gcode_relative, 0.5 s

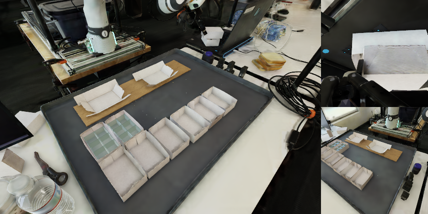R 325 552 86, 38 43 -82, -74 67 0, 84. Camera 919 -362 469, -52 47 -72, 66 75 1

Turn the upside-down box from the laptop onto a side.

G91 G1 X-0.1 Y0.5 Z29.2 A0.0 B0.0 C0.0 S44.2
